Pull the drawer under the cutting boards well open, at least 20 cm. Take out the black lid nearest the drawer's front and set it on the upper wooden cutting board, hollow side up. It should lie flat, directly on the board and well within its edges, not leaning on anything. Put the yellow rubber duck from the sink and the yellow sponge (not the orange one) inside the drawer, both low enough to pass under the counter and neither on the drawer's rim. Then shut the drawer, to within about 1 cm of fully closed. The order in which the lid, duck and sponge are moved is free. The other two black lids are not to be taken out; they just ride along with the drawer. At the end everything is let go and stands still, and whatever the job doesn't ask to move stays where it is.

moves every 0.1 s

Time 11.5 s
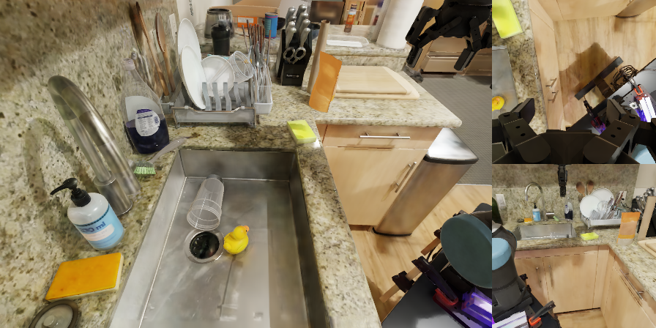C543 R597546373499600498599501486085

R503509506503505501500
R506518513506509502500
R511534523512518504492
R514543530516523505492
R517552535519527507487
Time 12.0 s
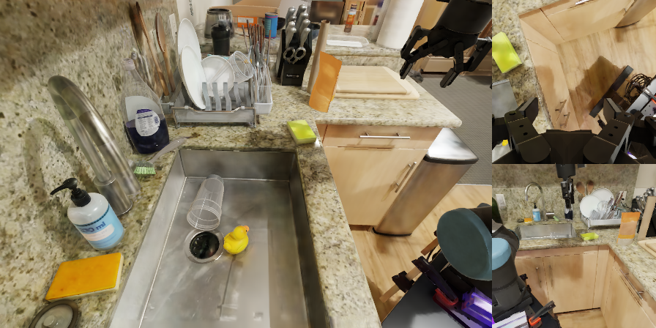C543 R601558382495599516593510465077

R518554536519528507494
R519555536519528507489
R519555536519529507494
R519555536519529507489
R519556536519529507494
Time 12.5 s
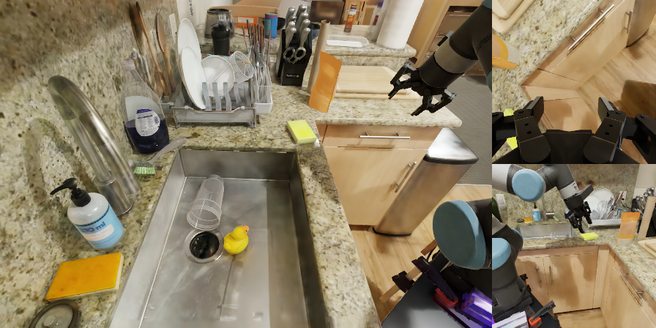C543 R609582400499588548566537435062

R519557536518528507489
R519558535518528507494
R519558535518528507489
R519558534518529507494
R519557534518529507489
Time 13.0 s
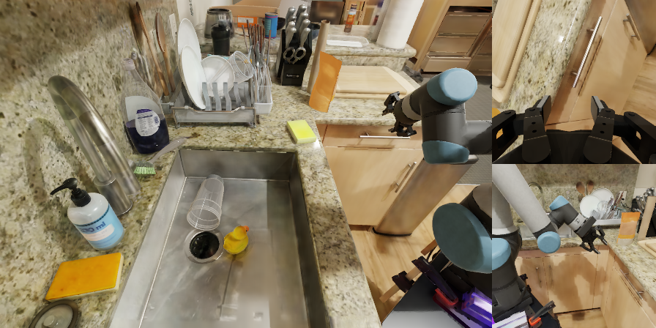C543 R618607418517570570528564429048

R519557533518528507494
R516547527516523506492
R513538522513519505500
R508525514508513503500
R506520511505509502500
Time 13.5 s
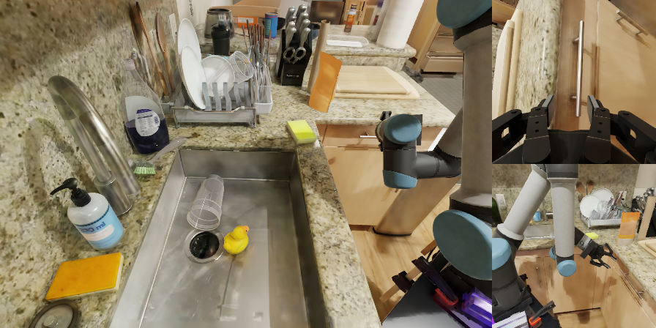C543 R624624430536556575501580440040

R503510504502504501500
R501505501
hold
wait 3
R503511506507500500493
R506520512515500499493
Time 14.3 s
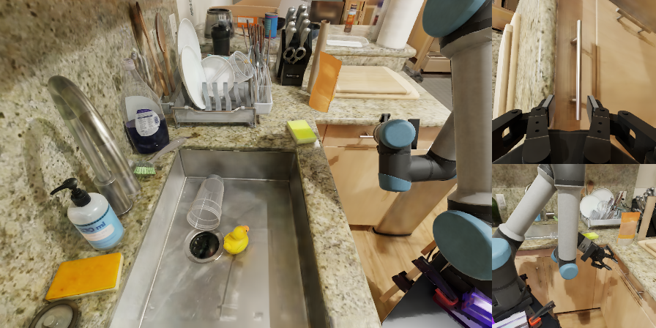C543 R625628432537551578499584446036

R510531519522500499487
R511533521525500499493
R512530524521500500492
R512524525517500500500
R511513523509500500500
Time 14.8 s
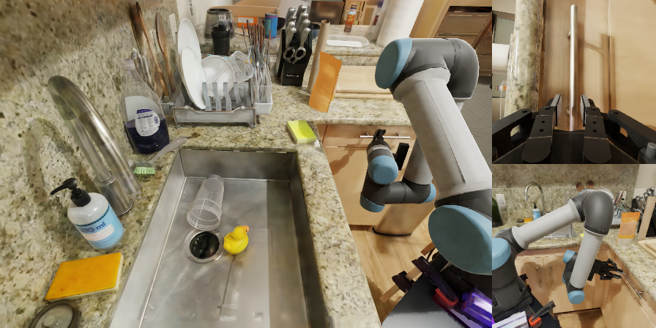C543 R630640442537524590499597475024

R509509519505500499500
R507504514
R506504511
R504502506500500500476
R502502503500500500476
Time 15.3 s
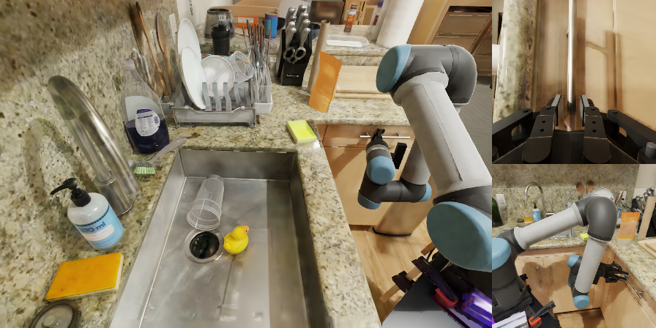C543 R632642447537521590500597478016

R501501501500500500478
R500502498500501500490
R500502500500500500490
R500502500500500500490
hold
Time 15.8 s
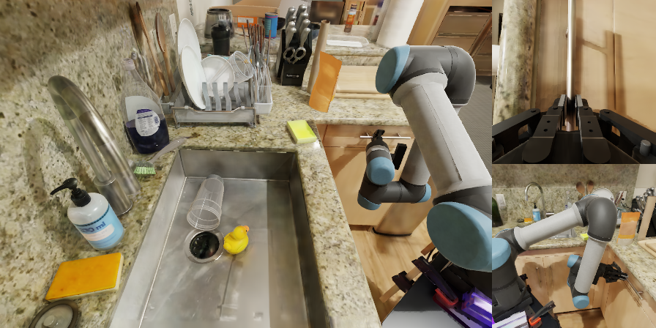C543 R632642447538520590499598478011

hold
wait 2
R500502493494500500490
R499502487488500500490
R499502479481500501490
R499502476478500501490
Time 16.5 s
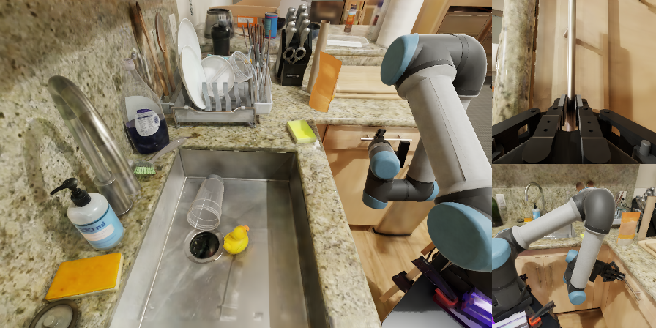C543 R632642442538534586499593463011

R499502473476500501514
R499503472476500500509
R499503468477500500509
R498501465477500501500
R498501459477500501500
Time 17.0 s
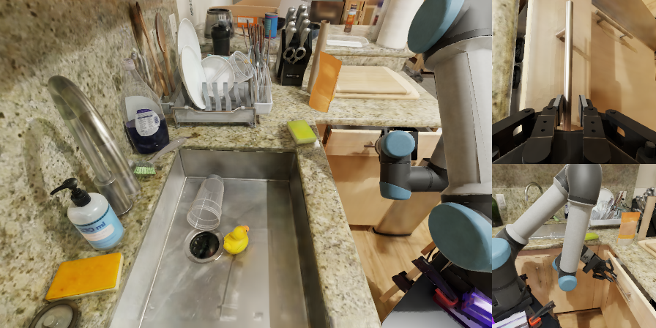C543 R632642428537563568499574433020

R498503455477500501500
R498503451480500500500
R498503450482500501500
R498502450486500500500
R498502451488500501500
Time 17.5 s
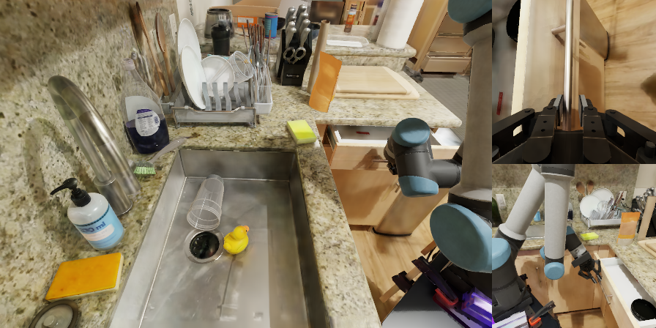C543 R631642407537579548498552415020

R498501451491500500500
R498501451492500501500
R498500457494500500500
R498500464494500500500
R499500480497500500500
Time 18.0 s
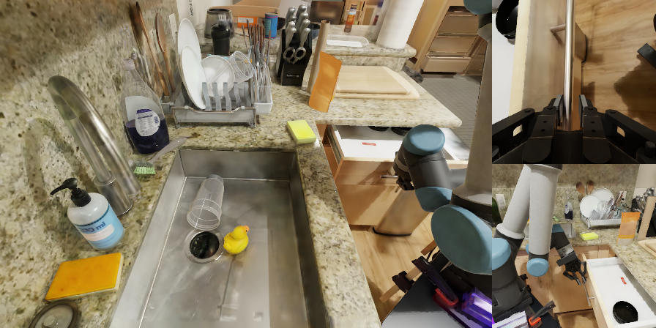C543 R630643388537584539498543410020

R500500491
hold
hold
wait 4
R495484495
R490469489
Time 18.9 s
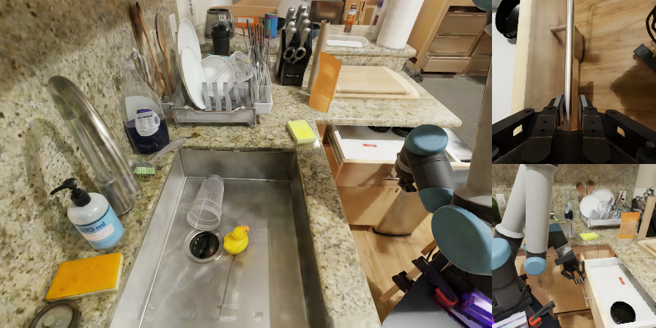C543 R629640386537585538498542409020

R495449498
R505441510
R526449529
R540466538
R553490545500503501500
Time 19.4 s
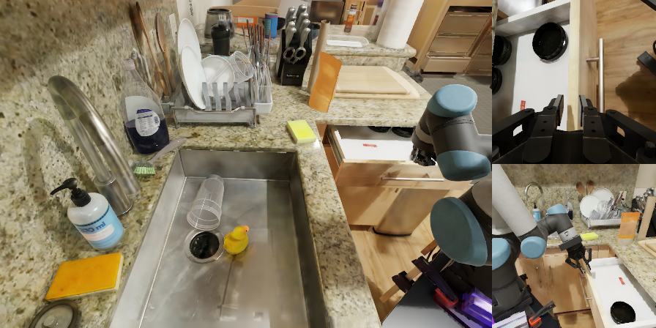C543 R638620394537585538498542409020

R555501545499505503500
R550510538497517509500
R543511533496526514500
R530510524495533518505
R523510518495533519505
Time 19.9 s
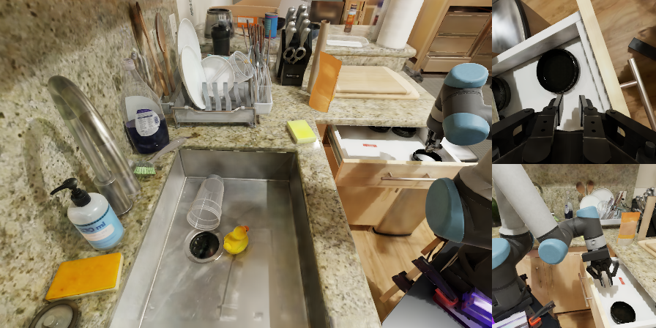C543 R657624409530593522460533414022

R515508513495534519507
R513509511495534518500
R511508511495533518505
R512508511494533518500
R510507509495527515500
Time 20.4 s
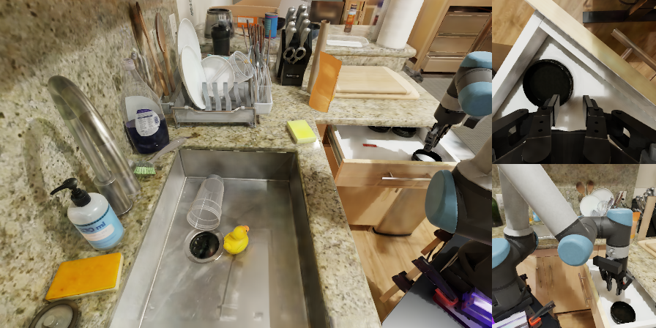C543 R663628414508600502416508446029

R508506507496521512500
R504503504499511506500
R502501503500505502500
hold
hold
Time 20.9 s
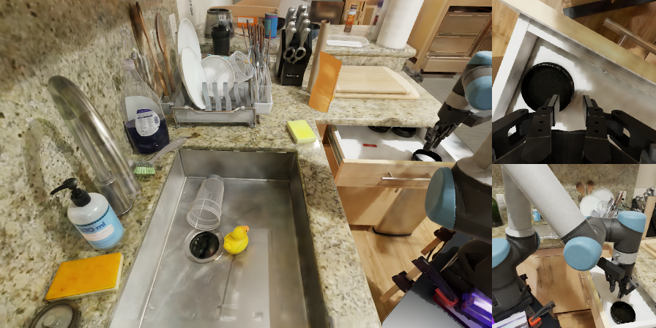C543 R664629415500600500409500458029

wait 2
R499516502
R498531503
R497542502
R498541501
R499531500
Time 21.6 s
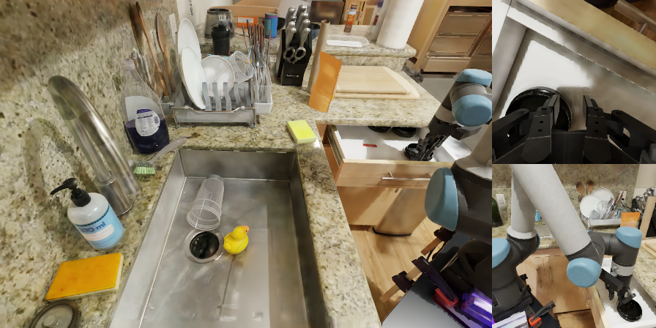C543 R664643417501600501409501459029

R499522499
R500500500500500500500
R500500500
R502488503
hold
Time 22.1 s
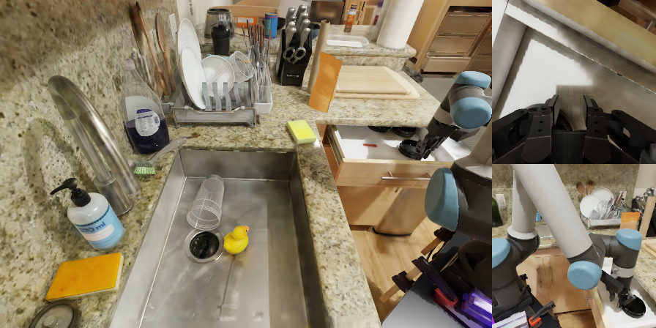C543 R664643417501600501409501459029

hold
hold
R501488502500493500500
R502477504500486500500
R503476507500471500500
R504483510500462500500
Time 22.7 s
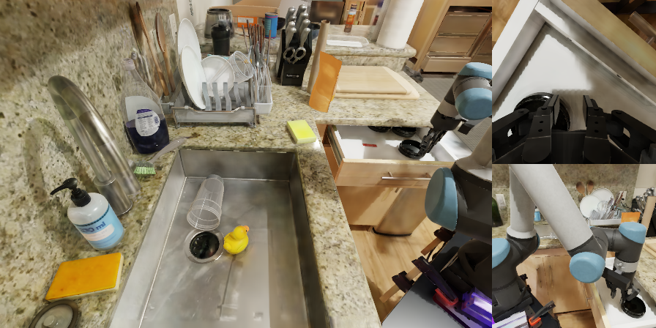C543 R665637419500600500421501438029

R504490511500455500500
R504492511500456499500
R504493511500456499500
R504493511500457500500
R503495509500464500500
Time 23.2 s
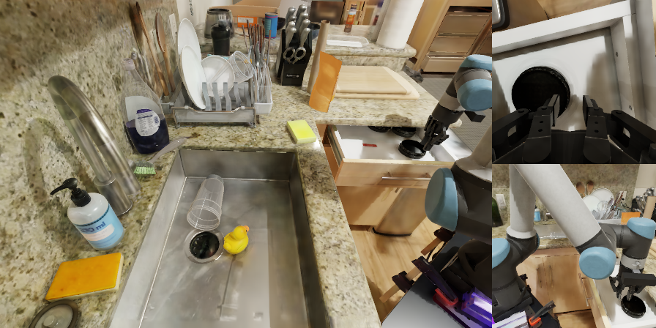C543 R667633424501600501479501402029

R502496507500472500500
R501499504499485500500
R501500502499494500500
hold
hold
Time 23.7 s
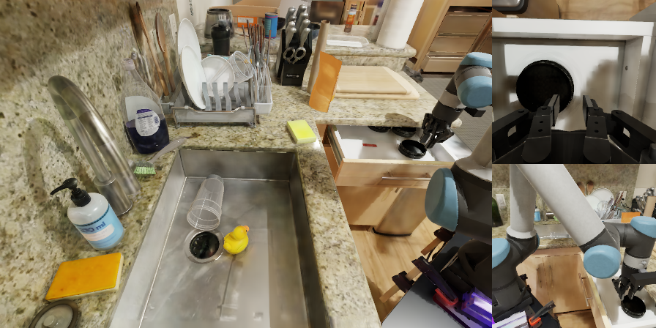C543 R667633425501600500498500400029

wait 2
R499515499
R499529498
R499533498
R500526499
R500519499
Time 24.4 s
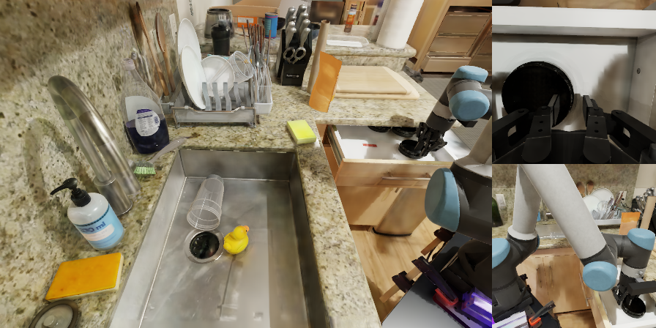C543 R667643425501600500498500400029

R500517499
R500511498500500500471
R500506498500500500471
R499501498500500500473
R499501499500500500488
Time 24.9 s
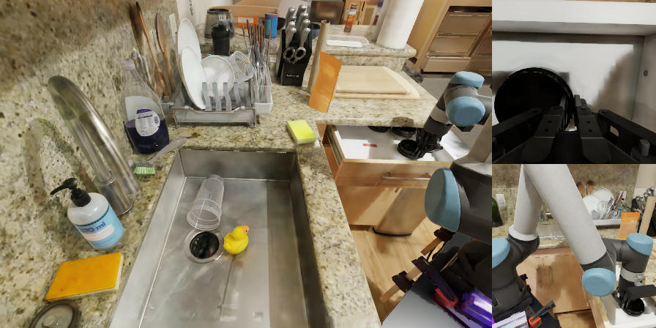C543 R667647425501600501498501400008

R500501499500500500492
R500501499500500500492
R500501498500500501492
hold
hold
hold
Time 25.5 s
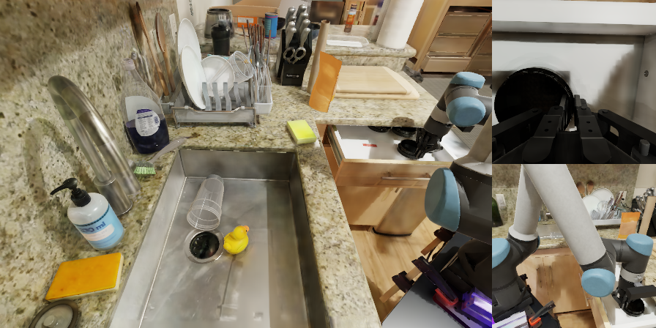C543 R667647425500600501498501400008

hold
R499489487
R499478475
R499456475
R500443484
R500431494
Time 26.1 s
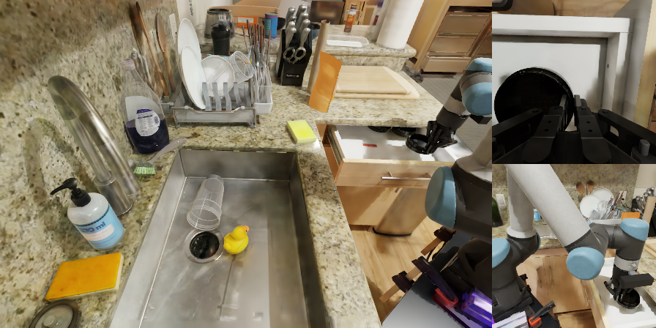C543 R666631416500600500498500400008

R501428498
R500427507
R498428514
R492445536
R487460554
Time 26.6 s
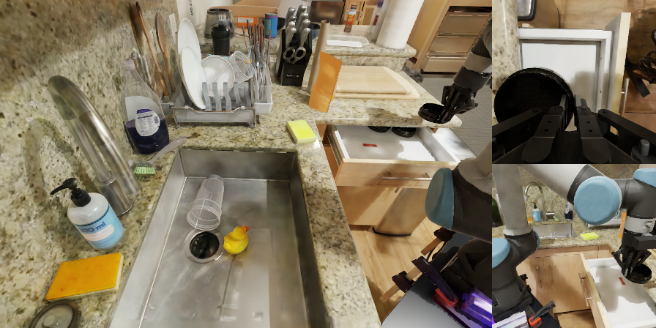C543 R664602424500600500498500400008

R483481569
R482490572
R482497573
R482497573
R482497573
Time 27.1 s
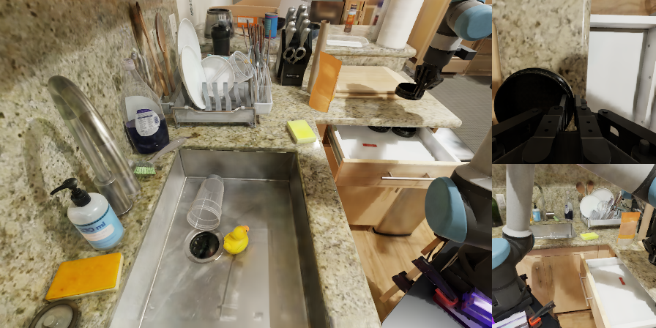C543 R656598456500600500498500400008

R481498573
R481498573
R481498573
R481498574
R480498573
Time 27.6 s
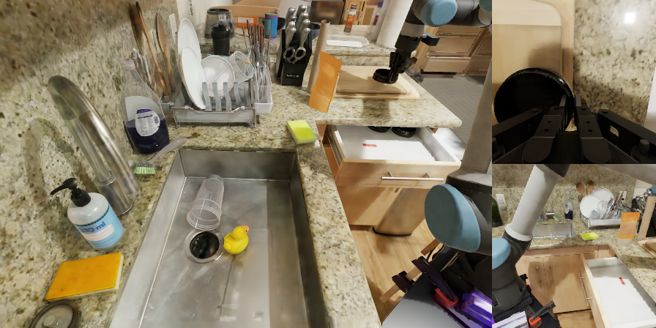C543 R647598490500600500498500400008

R482503568
R483508563
R490517538
R495523517
R500519501
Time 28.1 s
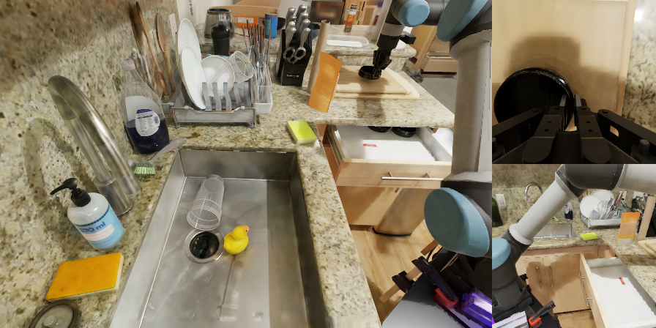C543 R642604509500600500498500400008

R500513501
R500506501
R500504501
hold
hold
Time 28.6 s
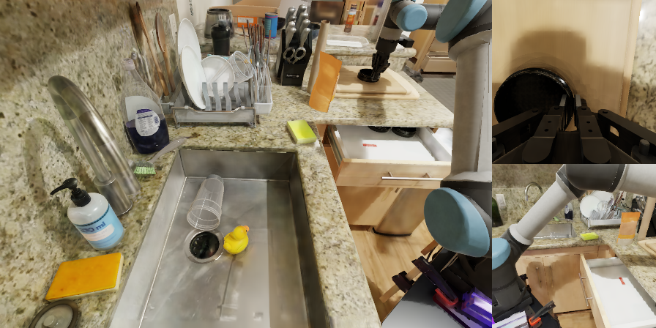C543 R642606509500600500498500400008

hold
R500500500500500500518
R500499500500500500518
R499480499500500500518
R499461498500499500507
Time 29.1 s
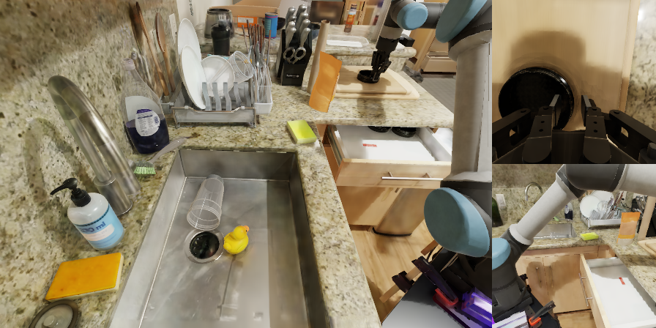C543 R642603509500600500498500400026

R490460473500490500505
R481472449500482499505
R473486429501475499511
R472491429501474500506
R471496426501473500511
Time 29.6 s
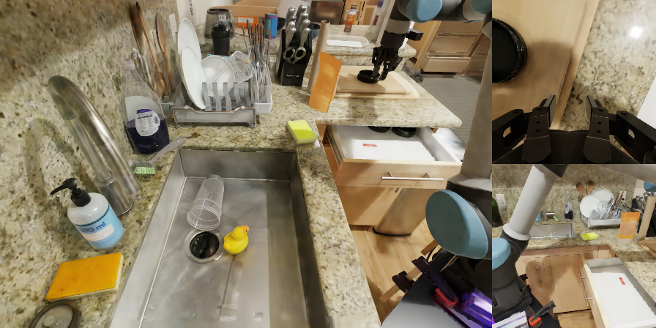C543 R633595484500600500529500404037

R471496427500473500505
R471496427501473500511
R471497427501473500506
R467498429501473500511
R463498431500472500506
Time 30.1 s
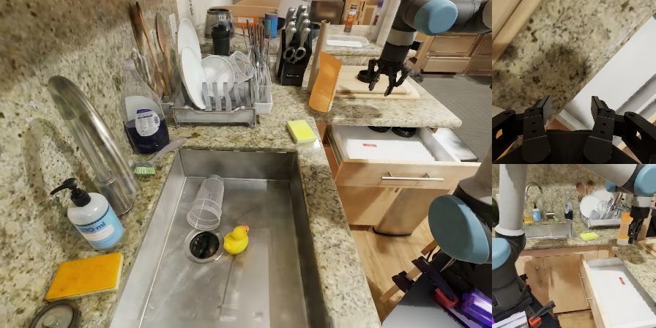C543 R619596450500600500566500425051

R455499437500471500512
R450501442501470500507
R442503452501470500512
R437503459501471500506
R431504471500472500511
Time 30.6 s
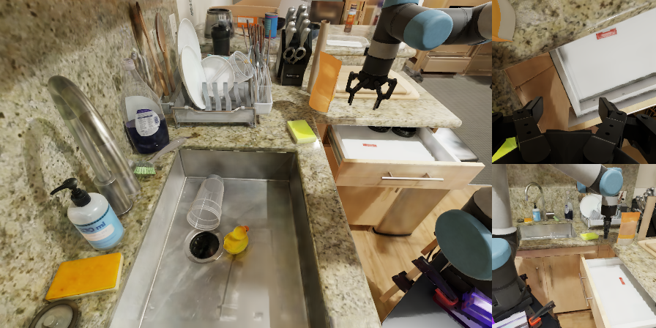C543 R594597427500600500593500463067

R428505479500474500506
R426506488500475500511
R426506492500476500506
R427506495500477500510
R429506496500478500505
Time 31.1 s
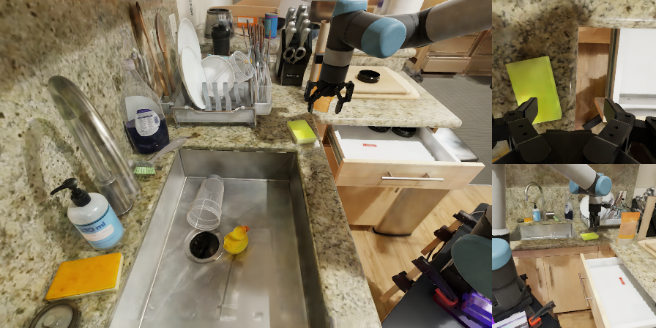C543 R560600421500600500600500502080

R444505497500482500507
R458504497500486500500
R480501498500493500500
R491500499
hold
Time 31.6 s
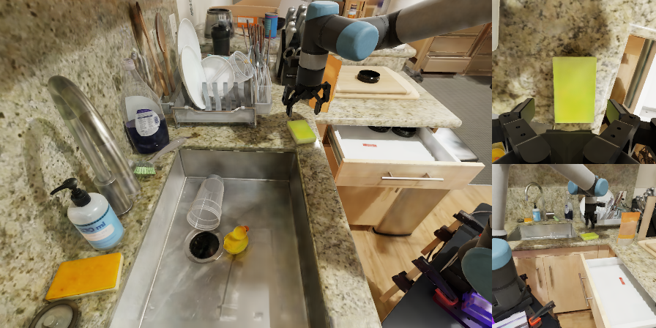C543 R546602420500600500599500517085

hold
R502513500501498500500
R504528499501497500500
R505539499
R504538499499498500500
R503529499
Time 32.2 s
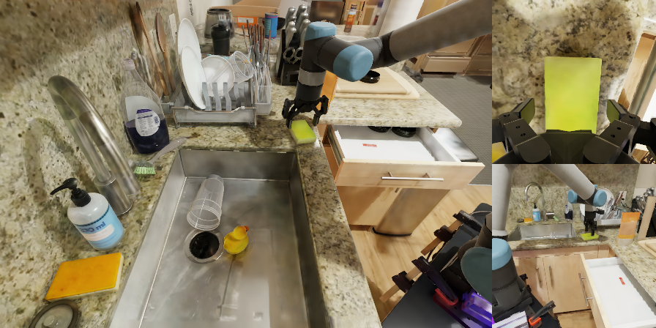C543 R548615420500600501598500520085

R502520499
R501509499500500500460
R501504500500500500460
R501500499500500500460
R501499499500500500460
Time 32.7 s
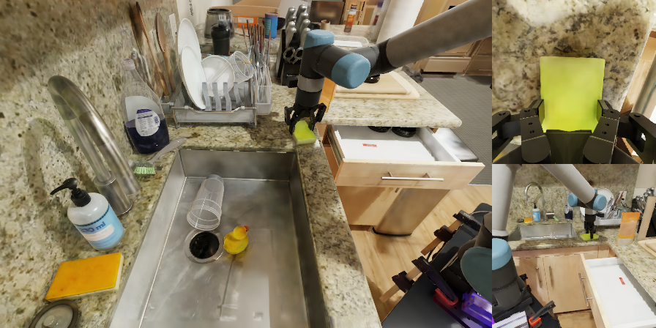C543 R548618420500600501598500521056

R501499499500500500460
R501499500500500500460
R501499499500500500460
hold
hold
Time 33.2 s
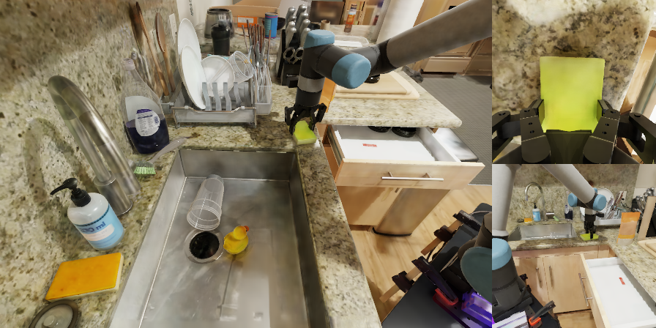C543 R548618420500600500598500521056

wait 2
R508486501
R516473501
R542485502500501500490
R561506504
R575522505500502500490
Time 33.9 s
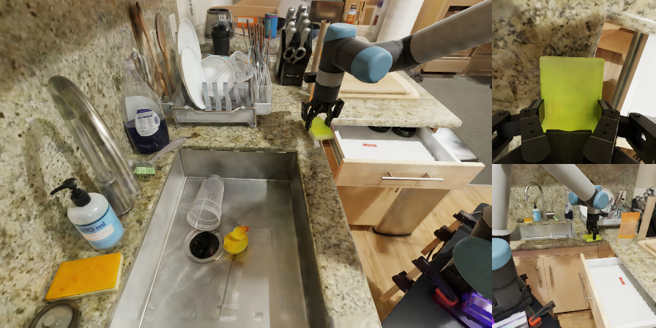C543 R564615421500600500598500520056

R574521505
R575521504500502500490
R575521504500502500490
R575522504
R575522504501502500490
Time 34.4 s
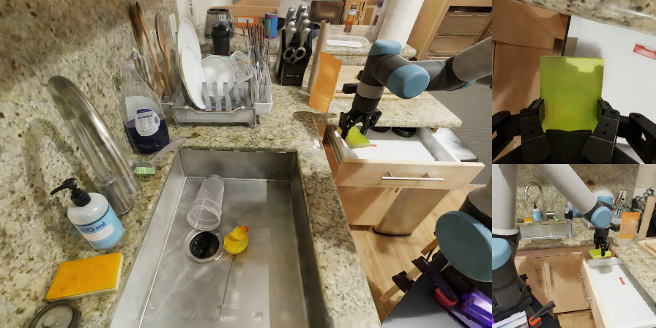C543 R599625423500600500599500517056

R566531504
R557540504
R532548502
R514549501
R500538500
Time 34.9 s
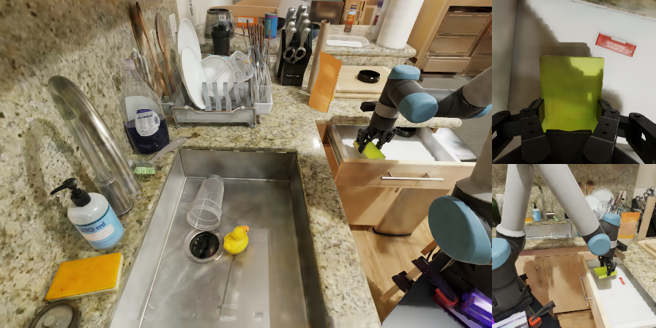C543 R617644424500600501599499516056

R500525499
R499511499
R500506499
R500502500
hold
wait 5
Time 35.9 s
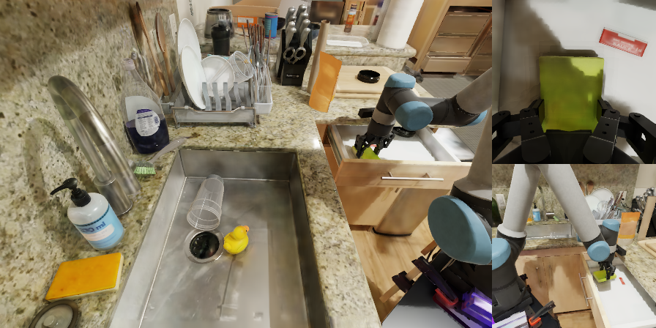C543 R617648424500600501599500516056

R499500500500501500522
R499500500500501500522
R500481500500500500522
R500463500500500500515
R498439499
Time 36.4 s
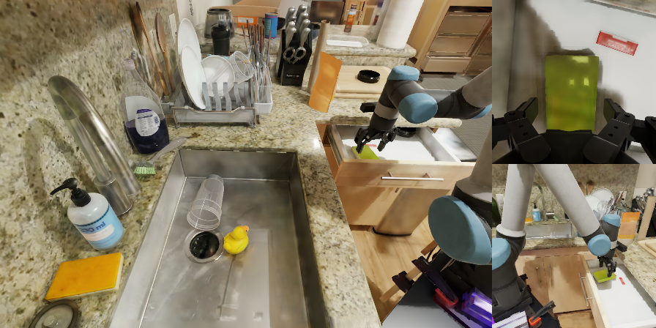C543 R617640424500600500599500515078

R496429498500502500500
R479433486500507500500
R463444475500513501500
R445468463500519501500
R440483458499522501500
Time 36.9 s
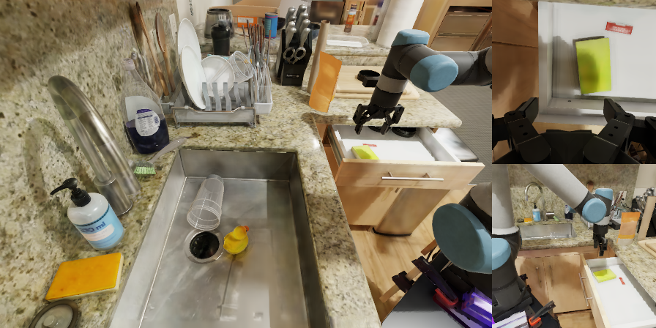C543 R603616414499600500600501498078

R435497455498523501500
R436498454498523501500
R435500454499523501500
R436500453499523501500
R436500453499523501500
